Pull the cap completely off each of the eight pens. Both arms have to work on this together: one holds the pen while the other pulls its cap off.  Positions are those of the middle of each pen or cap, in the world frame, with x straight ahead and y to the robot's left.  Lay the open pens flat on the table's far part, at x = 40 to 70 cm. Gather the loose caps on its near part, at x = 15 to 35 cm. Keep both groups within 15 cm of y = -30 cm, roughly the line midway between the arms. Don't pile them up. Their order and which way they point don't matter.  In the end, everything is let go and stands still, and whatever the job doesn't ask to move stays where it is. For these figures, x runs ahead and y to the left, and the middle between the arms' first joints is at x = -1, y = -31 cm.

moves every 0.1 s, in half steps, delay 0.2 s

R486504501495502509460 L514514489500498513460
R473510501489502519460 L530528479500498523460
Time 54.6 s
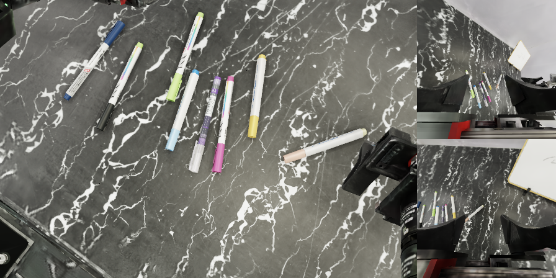C579 R556656280522549584594511469091 L485648334576535555561433459090

R460514504487504528460 L544542468499496537460
R449508510486504534486 L555546467499496544480
R443504515486504537491 L553540476500490548485
R442502513487504538500 L548538483501486550495
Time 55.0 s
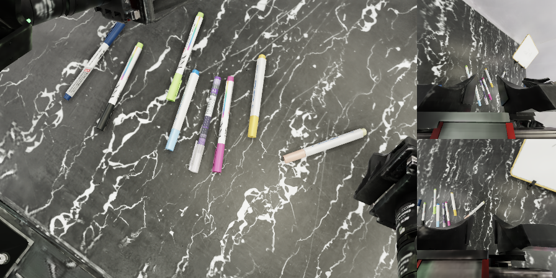C579 R553659279519556581593516467044 L489655329571545554568439461042

R440504511485502540500 L542540482498482552500
R441508509487502541500 L538544480495480552500
R439506510487500541500 L535544480491478550500
R436506510488500543500 L533542477487476548500
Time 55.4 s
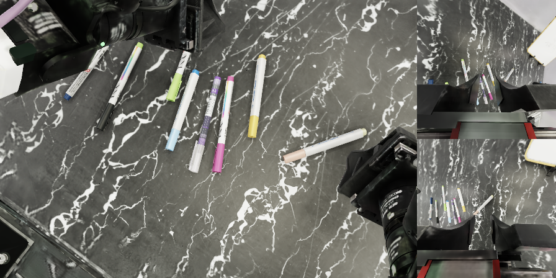C579 R547661280510564576589529464039 L499662323558562553582456462033

R435504511488498543500 L531542475484474548500
R433502512491498543500 L529540472483472546500
R434500514492496542500 L525542470482472545500
R437498514493494539500 L515542470481472543500
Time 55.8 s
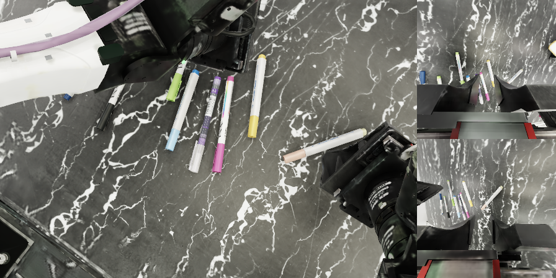C579 R541664280499570571583540461039 L507669319541575552591473468033

R447492514495494532500 L503530478484476535500
R454488513498494527500 L495524481486478531500
R460488514500496523500 L490518485490480526500
R463488514500496520500 L496514488492482522500
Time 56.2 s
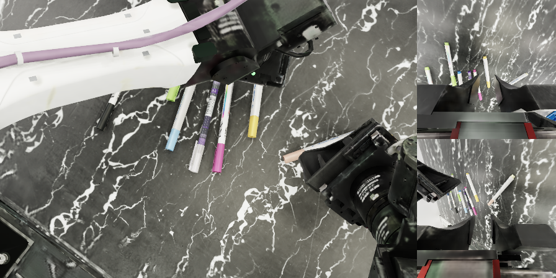C579 R534667281485573567574553459039 L514677314519587546597490480033

R466490514501496517500 L497514487493484521500
R471488515501496514500 L494510489494488518500
R475486517503496513500 L493508495497490512500
R475484517504496512500 L492506496499494508500
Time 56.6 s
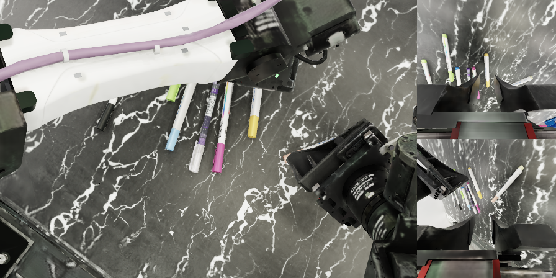C579 R530668280479573565570558458039 L515680312508590543599498486033

R476484519504496512500 L493508498501494507500
R476484519506496511500 L497508500502496506500
R480482520507496509500 L497508500502496506500
R483482521508496507500 L497504500
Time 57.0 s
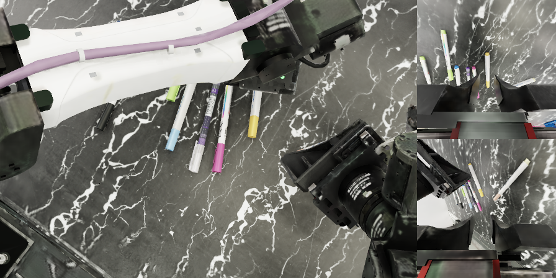C579 R528669280475573564567561458039 L515682312504591541599501488033

R485482520507498505500
R489482519505498503500 L498496501
R489482519507498502500 L498496501
R489482519507498502500 L498494501
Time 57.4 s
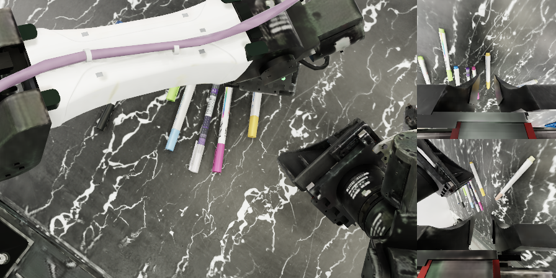C579 R527669280473572564566562458039 L514683311503591540599502489033

R491484517507498502500 L498496501
R494486512 L498496501
R498492507 L500496503
L500496503
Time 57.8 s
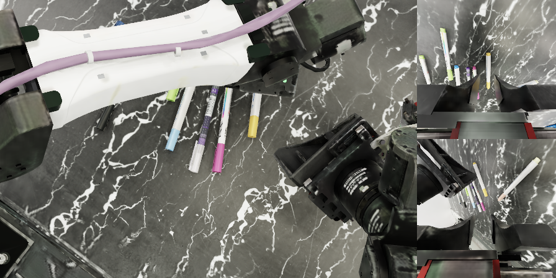C579 R526667282471571565566564460039 L514683311501591541599503490033

hold
hold
hold
hold
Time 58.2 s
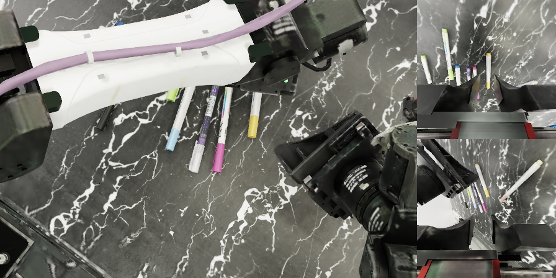C579 R526667283471570566566564460039 L514683312501591542599504490033

L502514499
L502528496
L503540495499502498500
L504550492
L503552490
L503550490
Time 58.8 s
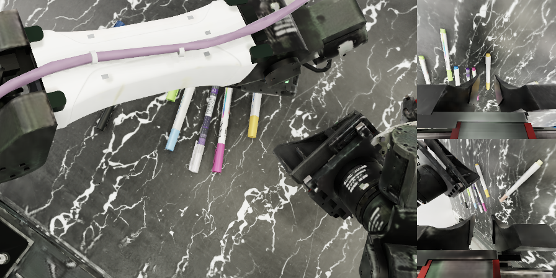C579 R526667283471570566566564460039 L515685312501591542599504490033

L503544495
L502540496
L502540496
L499540496
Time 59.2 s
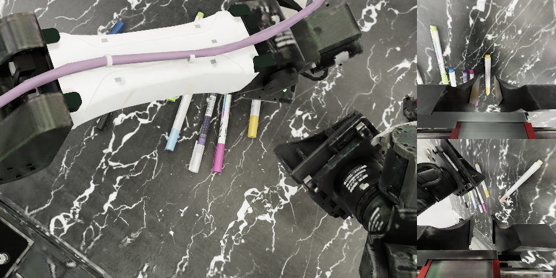C579 R526667283471570566566564460039 L515690311501591542599504490033

L498534494
L498532494
L498532494499502498468
L498532494499502498468
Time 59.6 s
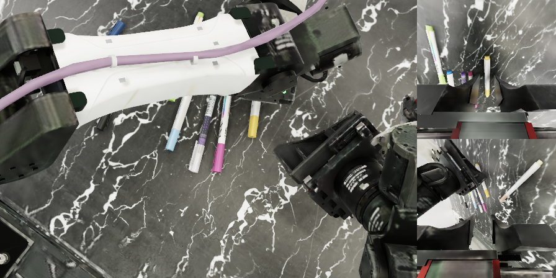C579 R526667283471570566566564460039 L515691311501591542599504490032

L492532493498502501480
L487532493498502504489
L487532493498502504489
L487532493498502504489
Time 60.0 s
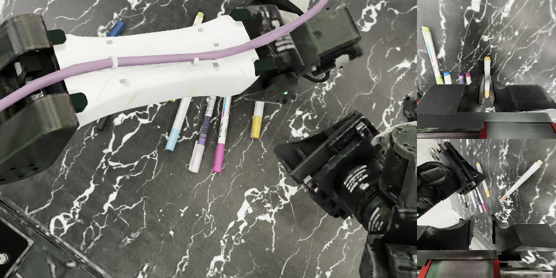C579 R526667283471570566566564460039 L516691311503590543599502489012

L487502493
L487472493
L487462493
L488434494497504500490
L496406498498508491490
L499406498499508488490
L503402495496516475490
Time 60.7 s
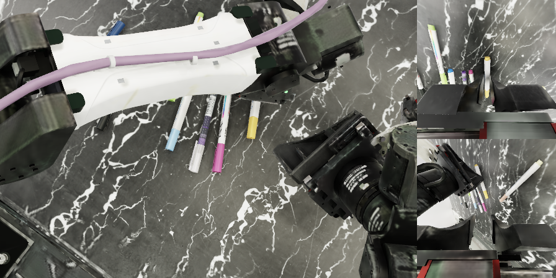C579 R526667283471570566566564460039 L515690311500591542599505489012

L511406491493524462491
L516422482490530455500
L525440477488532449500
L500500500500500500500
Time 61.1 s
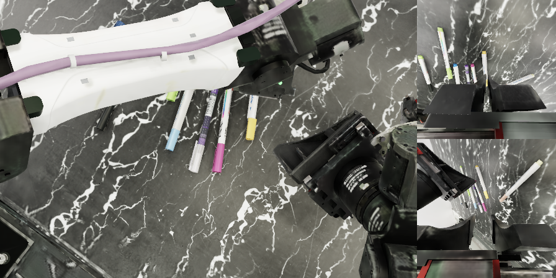C579 R526667283471570566566564460039 L515681310507591541599499485000

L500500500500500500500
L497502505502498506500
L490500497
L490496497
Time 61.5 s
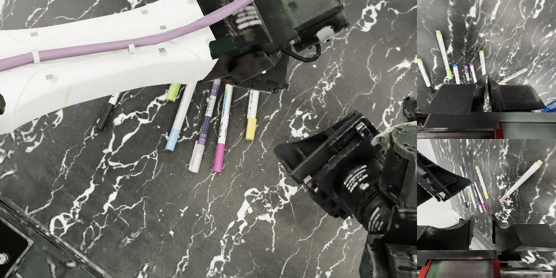C579 R526667283471570566566564460039 L515677310517591538598490481000

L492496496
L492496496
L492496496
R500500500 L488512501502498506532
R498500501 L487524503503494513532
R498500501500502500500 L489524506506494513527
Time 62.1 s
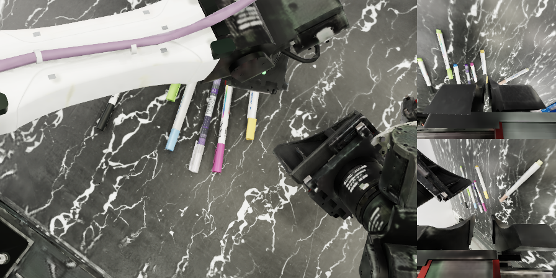C579 R526667283471570566566564460039 L515677309515591538598491482002

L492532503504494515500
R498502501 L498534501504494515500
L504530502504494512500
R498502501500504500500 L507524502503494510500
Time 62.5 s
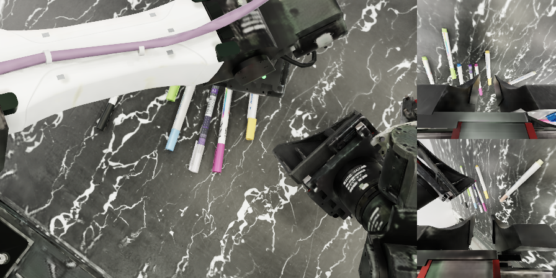C579 R526667283471570565565564460039 L512680310509591539599497483032

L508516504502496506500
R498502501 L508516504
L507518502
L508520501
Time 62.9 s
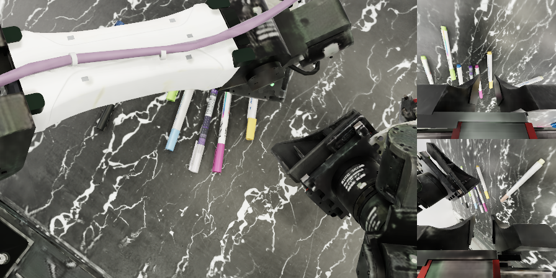C579 R525667283471570566565565460039 L512684310504591540599503485032

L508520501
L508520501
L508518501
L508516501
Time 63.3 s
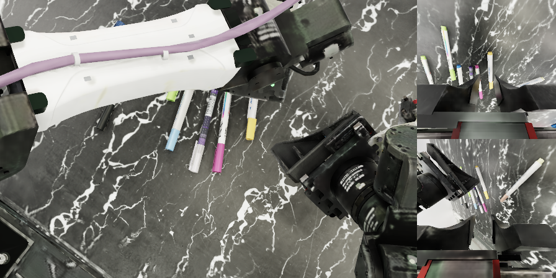C579 R525667283472570566565564459039 L512684310503591540599503485032

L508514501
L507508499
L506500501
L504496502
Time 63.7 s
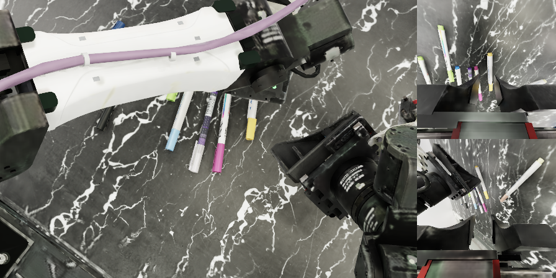C579 R525667283472570566565564459039 L512686310502591540599504486032

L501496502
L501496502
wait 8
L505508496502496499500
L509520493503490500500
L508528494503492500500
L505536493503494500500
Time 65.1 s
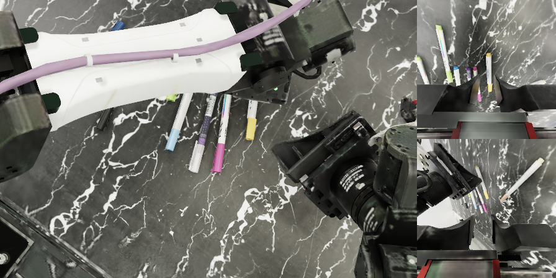C579 R525667283472570566565564459039 L513687310503591541599503487032

L503534498
L500534500
L493542498
L488550494
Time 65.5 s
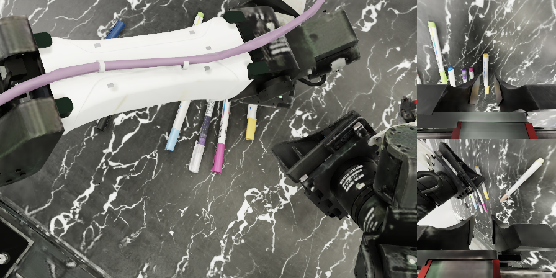C579 R525667283472570566565564459039 L515689310503590543599502489032

L484544492498500507500
L485534494497500505500
L487530493497500505468
L487530493497500505468
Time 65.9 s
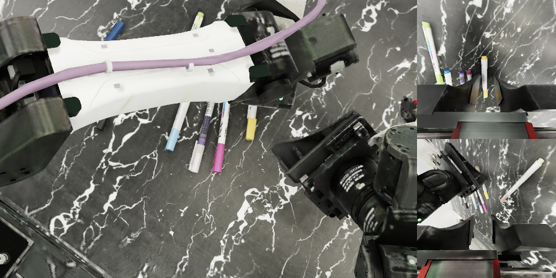C579 R525667283472570566565564459039 L515691310503590543599501490032

L484530492497500505480
L483530491496500508489
L483530491496500508489
L483530491496500508489
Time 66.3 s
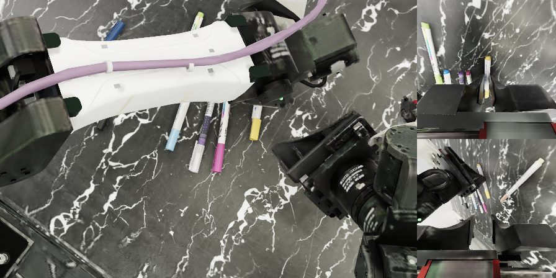C579 R525667283472570566565564459039 L516691310504590544599500490012

L483500491496500508490
L483470491496500508490
L483460491496500508490
L484430492495502504490
L493402495496504495490
L500398497497506490490
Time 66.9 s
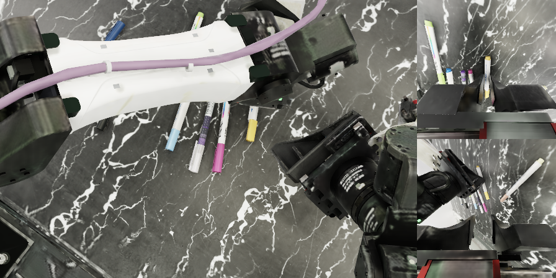C579 R525667283472570566565564459039 L515691310502590543599503490012

L506394495496514475490
L512394493494522464490
L519408485491528453490
L528424483490532449490
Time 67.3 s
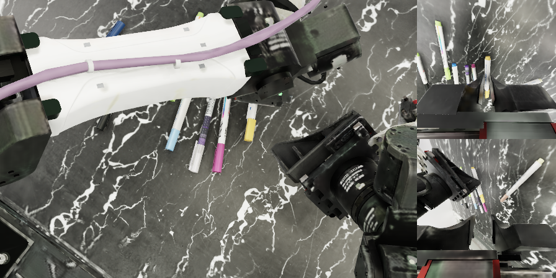C579 R525667283472570566565564459039 L514684308504591541599501488012

L544444478488534446490
L556454474487536444490
L560460470485538443490
L563458470486538440490
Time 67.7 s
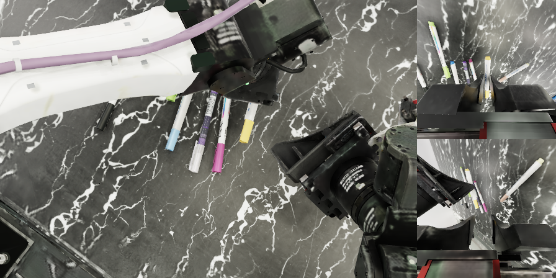C579 R525667283472570566565564459039 L514678306524591534596483478012

L565452472484538438490
L566448471485536436490
R494510505 L563444473486534440490
R489516509 L555442477488530446490
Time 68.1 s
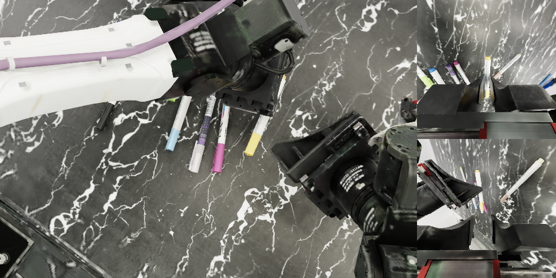C579 R525667283472570566565564459039 L518681302542588523589465471012

R487522513 L552436482491528453490
R488526514500500500500 L544440485495524458490
R493532513 L533448490498520468490
R494540512494500499500 L521458491500516477490
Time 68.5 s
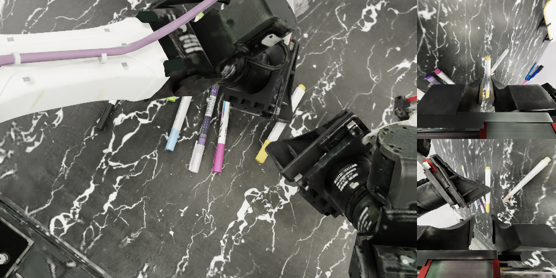C579 R524667283471569567565565461039 L523681298559580510578447467012

R494546512493500501500 L515460496501512482490
R494546512493500501500 L512464499502510483490
R496536511 L510464500503510485490
R497528510 L510466500502508486490
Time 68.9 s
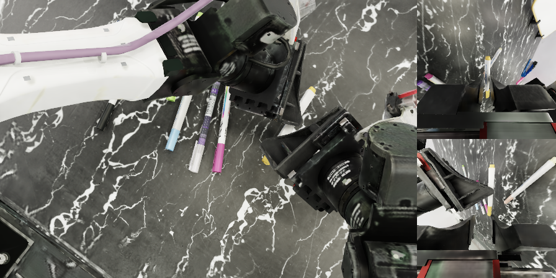C579 R522668285471568567566565462039 L526679297565576506572441465012

R501522507 L508466501503508488490
R502522506 L507470499503506490490
R502524506 L504474499504504492490
R504524505 L504480499503502495490
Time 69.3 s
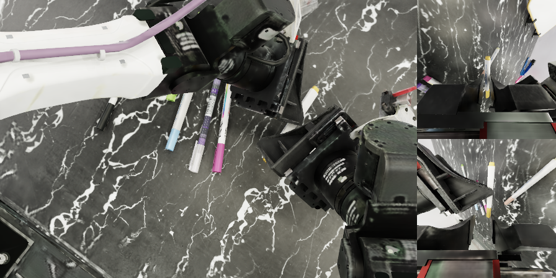C579 R521670285470568567566565462039 L526677297568573504569438463012

R504522505 L503490500
R502512503
R501502504 L497508500
R501494504 L497508500
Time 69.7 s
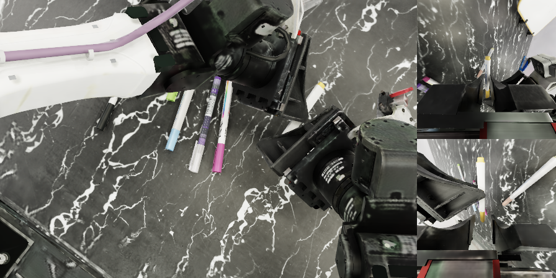C579 R521673286470570565565564460039 L527674297571571504566436461012

R501494504 L497508500
R501496504 L497508500
R500496503 L497508500
R500496503 L497508500
R500496503 L497506500
R500496503 L497506500
R501496502 L500506500
R500496503 L500506500
R500496503 L500504500
R500496503 L500506500
R501496502 L500504500
L498504501
L498504501
L500504500
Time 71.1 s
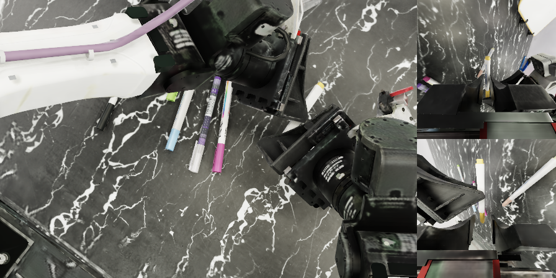C579 R521673286471570565565565460039 L527674297571571504566436461012

L499504498
hold
R498498501500500500461
R497496502500500500461
R497496502500500500475
R498498501499500498490
R486498483494494502490 L512504519503494498490
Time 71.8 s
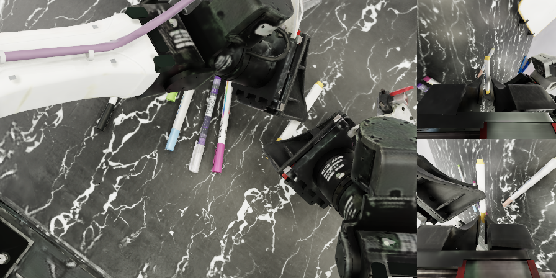C579 R521673286471570566565565460011 L527674297570571504566436461012

R472498464489488506490 L524504537509488493490
R461498447485484510490 L537502553514484492490
R450496433481480512490 L549498571520480487490
R441492425483478514490 L556494583523478484490
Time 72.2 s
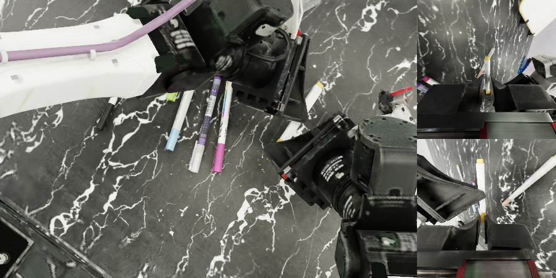C579 R521673286471571564565564459011 L527675297570571504567436462012

R430488418484474518490 L559486601529476482490
R445486424481476505490 L540482616536478494490
R472486438480482490490 L517480612540486509490
R525500460476494470490 L492476583535498526490
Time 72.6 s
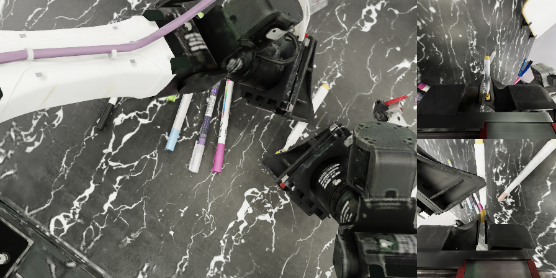C579 R519674281469575559566561457011 L530678301570571508569437464012

R556510474475500459490 L474482561533506535490
R565518476474502451490 L458502551529508546490
R569534471471502447490 L445520546524508553490
R570552465467502445490 L442530546523506555490
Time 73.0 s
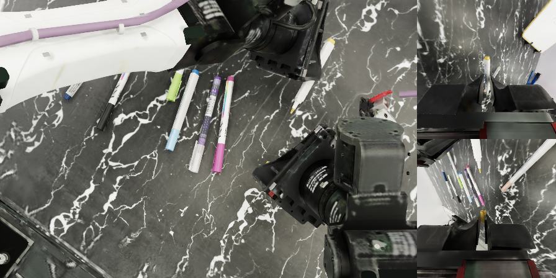C579 R518670279472580554572555457011 L532675312565573521573447458012

R566560464465502443490 L443532545523506555490
R557564465465500443490 L449538538523506555490
R548564467468500444490 L456540532524506553490
R538552470472498455490 L468530520519504541490
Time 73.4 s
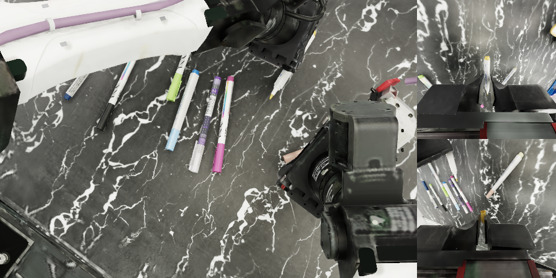C579 R526673279495589546581530450011 L525680318545585528582473450012

R530546471477498465490 L476526514515504532490
R527540473482500471490 L488516507513504523490
R523536477486500476490 L496510508512504516490
R517536476485498478490 L499508508511502514490
